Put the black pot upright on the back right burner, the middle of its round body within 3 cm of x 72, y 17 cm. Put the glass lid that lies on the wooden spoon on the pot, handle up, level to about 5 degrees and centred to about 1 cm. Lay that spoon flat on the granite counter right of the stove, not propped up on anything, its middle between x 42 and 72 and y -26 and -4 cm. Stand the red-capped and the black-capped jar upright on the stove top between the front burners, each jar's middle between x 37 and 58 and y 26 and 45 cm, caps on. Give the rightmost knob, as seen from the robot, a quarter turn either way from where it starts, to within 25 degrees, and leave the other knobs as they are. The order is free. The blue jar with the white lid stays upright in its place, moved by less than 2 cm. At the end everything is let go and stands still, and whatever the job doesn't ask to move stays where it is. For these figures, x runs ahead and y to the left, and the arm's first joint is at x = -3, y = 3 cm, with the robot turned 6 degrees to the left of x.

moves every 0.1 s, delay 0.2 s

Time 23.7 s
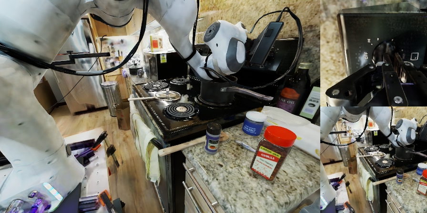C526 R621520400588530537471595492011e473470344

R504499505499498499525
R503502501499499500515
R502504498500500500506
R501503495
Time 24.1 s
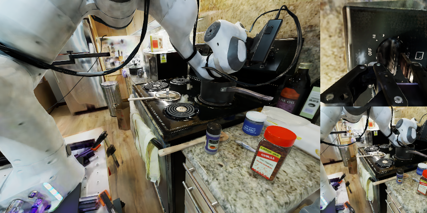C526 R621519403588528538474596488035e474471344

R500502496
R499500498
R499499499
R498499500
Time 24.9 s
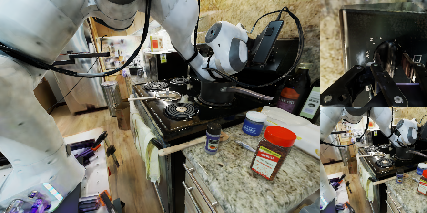C526 R622520402588529538474596488038e474472344

hold
hold
hold
hold
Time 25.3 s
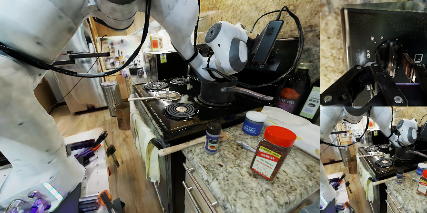C526 R622520402588528538474596489038e474472344

hold
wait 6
R486495495499500503500
R472491490498500505500
R459488485498500507500
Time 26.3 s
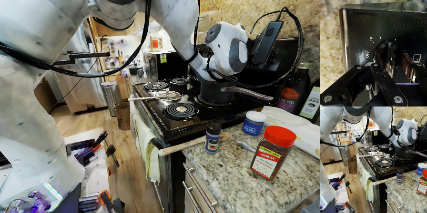C526 R622520402588528538474596489038e474471344

R463489488499501506500
R456493493499502510512
R451500498500503513512
R445505501499503517508
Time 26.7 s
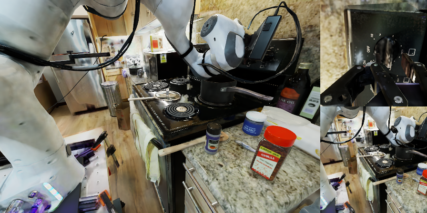C526 R615517399587532538471595488039e469463342

R443508505500505519500
R442509508501506521500
R445510509501506520500
R446511510501506520500
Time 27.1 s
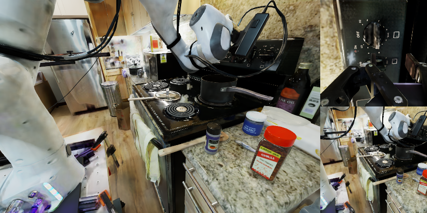C526 R602518400583542537459590489049e460453341

R447511510501506520500
R448511510501506520500
R448510510500507520500
R448509511500507519500
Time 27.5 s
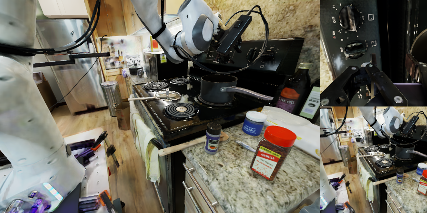C526 R588521405575556534443582492049e450446339

R448509512500507519500
R461506509500505514500
R461506509499505514500
R460507509498505515500
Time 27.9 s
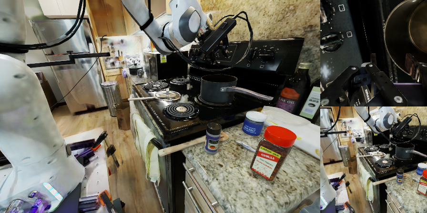C526 R574525409566569529429570495049e442441337

R455508512497505516500
R463503511498504513500
R461503512498504513500
R459505512497504513500
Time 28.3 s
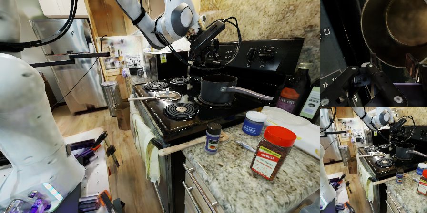C526 R563528412558578525420560497049e438438335

R454508514496505515500
R462505513497504512500
R461506515497504513500
R460507515497504514500
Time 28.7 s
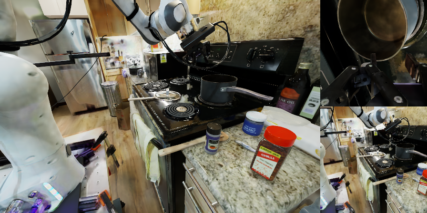C526 R552531415549585520414550498049e435437333

R456509518497505515500
R466505517498504512500
R465506519497504512500
R464508518497504513500
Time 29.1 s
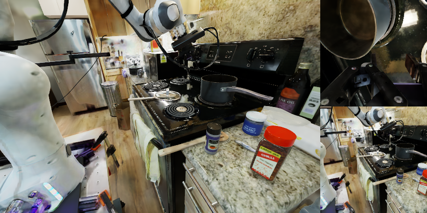C526 R540535417539591515408539500049e433436333

R459511520496505515500
R468508519497504512500
R468510521497504513500
R467513522496504514500
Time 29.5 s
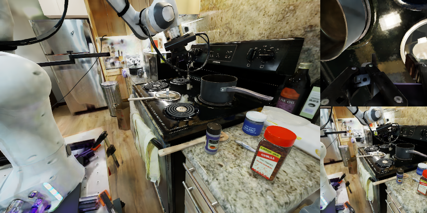C526 R529539420528595510404528503049e432436334

R465517523496504514500
R472514523496503512500
R475513522497503511500
R479511520497503510500
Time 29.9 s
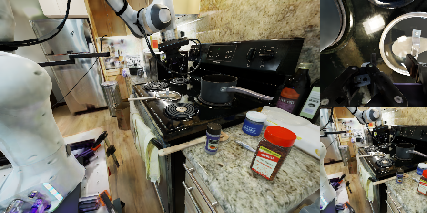C526 R519543423517598506402517505049e432437337

R481509519498503509500
R483508518498503508500
R485506518498502507500
R487505517499502506500
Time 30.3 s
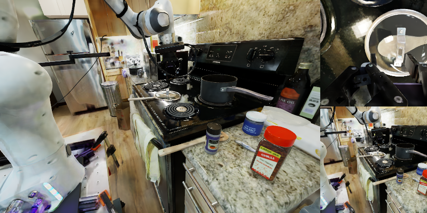C526 R513547425509600502401509508049e432439340

R488503516499501506500
R489503515499501506500
R489503515499501506500
R489503516499501506500
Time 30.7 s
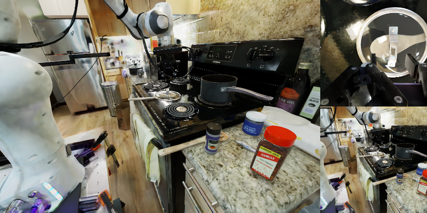C526 R509549427505600501401505509049e433439341

R491502515500501505500
R494500514500501504500
R496499513
R496498512
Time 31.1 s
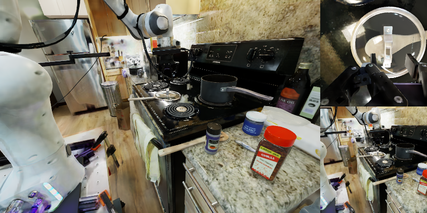C526 R507550427502600500401503510049e433440342

R496498512
R496498512
R498499511
R500500508
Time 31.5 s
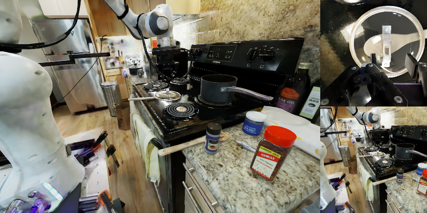C526 R507550428501600500401501510049e433440343

R501501504
hold
hold
R500499498
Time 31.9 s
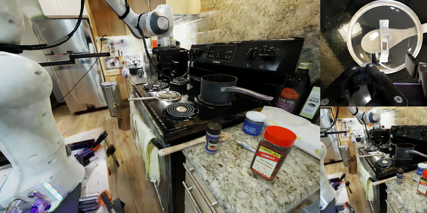C526 R506550431500600500401500511049e434441345

R500498498
R500498498
R499498498
R499499499
R498499499
R498499499
R499499499
R499499499
R499499498
R499499498
R499499498
R499500498
R499500498
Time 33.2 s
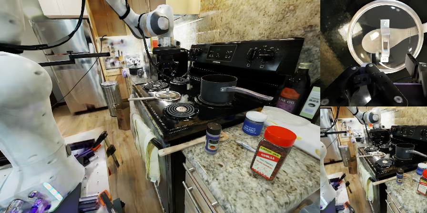C526 R507550431500600500401500511049e434441345

R499501499
R499501499
hold
hold
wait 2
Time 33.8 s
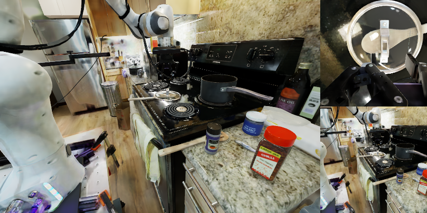C526 R506550431500600500401500510049e434441345

hold
R501515499500499499500
R502530497500497499500
R504539497500497499500
R506545499
R507547502
R507538505
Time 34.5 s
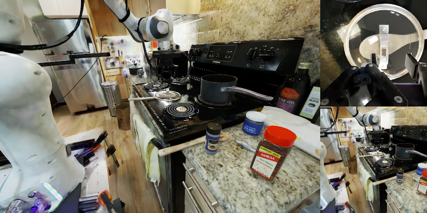C526 R505555428499600499400499508049e434442345

R506528506
R506517507
R506510507
R506507507
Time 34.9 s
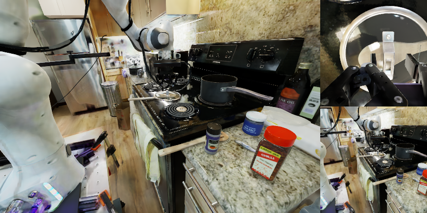C526 R506565427499600498400499507049e436444348

R506506507
R505506507502499499460
R505506507502499499460
R505506506502500499460
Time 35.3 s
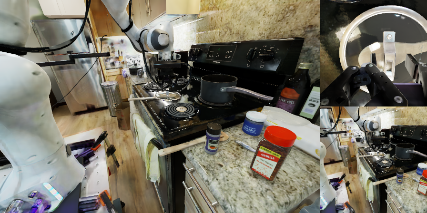C526 R506566428499600498400500507047e436444349

R505506505501500499465
R503505503500500500476
R502503502500500500483
R502503502500500500483
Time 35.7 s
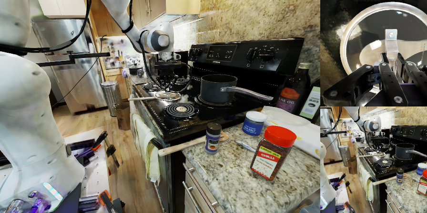C526 R507567429500600500400500507018e437445349

R502503502500500500483
R502503502
R502503502
R502503502
R502503502
R501481501
R501458501
R500458500
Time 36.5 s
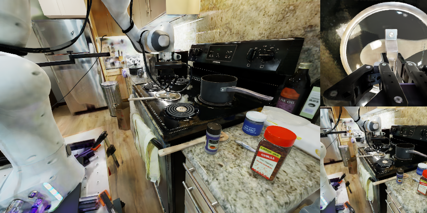C526 R507567429500600500400500507018e437445349

R499461498
R498468495
R497475492
R496479491
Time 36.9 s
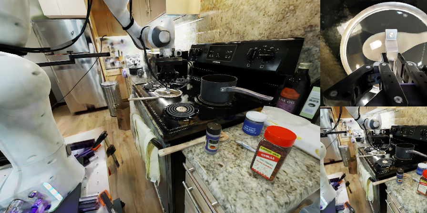C526 R508562431500600501400500507018e437445349

R496479492
R497480493
R498484495
R499491496
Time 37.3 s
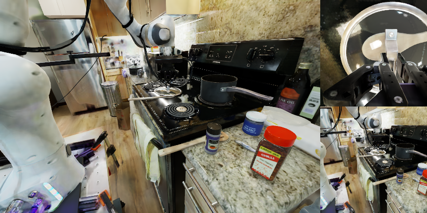C526 R508559430499600500400499506018e436444348

R499499497
R499505498
R499507499
R500506500
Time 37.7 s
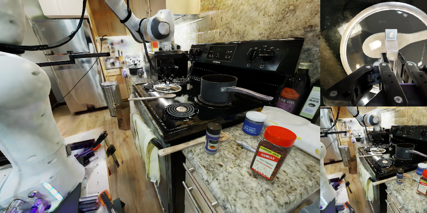C526 R507555429500600500400500507018e435442345

R501504501
R502502503
R502501503
R503501503
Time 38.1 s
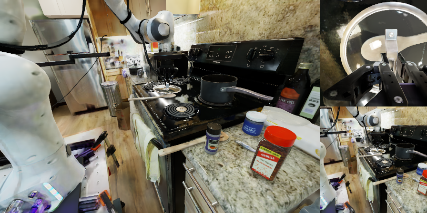C526 R507556428499600499400499507018e435442345

R502501503
R502501503
R501501502
hold
hold
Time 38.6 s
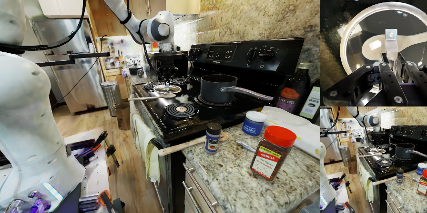C526 R507556429500600500400500507018e435442346

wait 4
R512481497
R523463494500501499490
R538448489
R546439483499502500490
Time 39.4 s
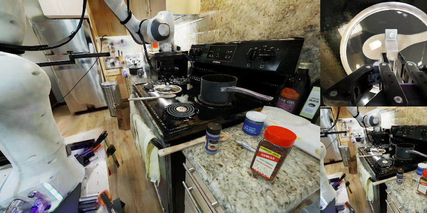C526 R508555429501600500400501507018e435442345

R552440479499501500490
R555444477499501500490
R552458479
R548471482
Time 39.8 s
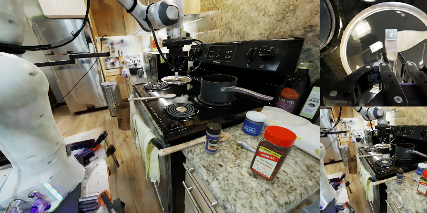C526 R523539426503600501401503511018e437442344

R546483486499499501490
R533493493
R534498494
R535499494499499502490
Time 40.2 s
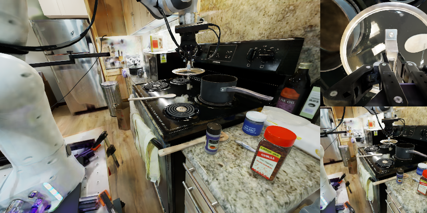C526 R537529419506600501401506513018e441443343

R541498491
R533498493
R535500493501499503490
R537502493501499502490
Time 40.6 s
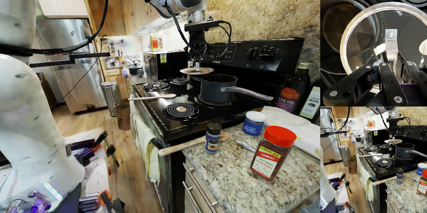C526 R548528416507600499401507515018e446447346

R540503492
R534503493
R531504494501499503490
R526504496501499503490
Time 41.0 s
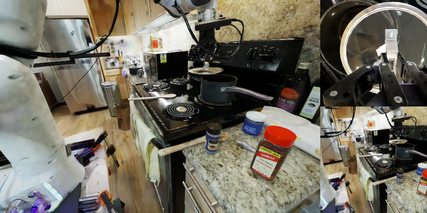C526 R559528412508600499402509516018e452452348

R523504497501499503490
R520503498501498503490
R516503499502498503490
R513502499502498503490
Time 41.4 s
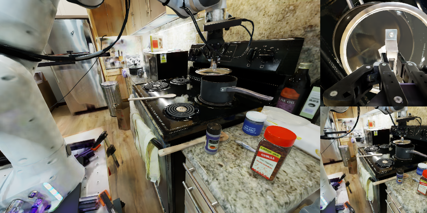C526 R567530410509600498402509517018e458457349

R511502499502498503490
R510502499502498503490
R509502498502498503490
R509502498502498503490
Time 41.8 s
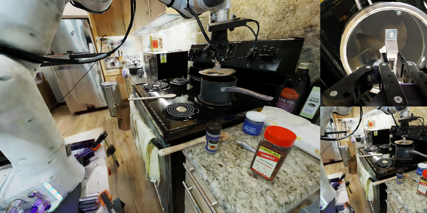C526 R571530409509600498402509518018e461460350

R506502499502498503490
R503501500502497503490
R501501501502497503490
R499500501502497503490
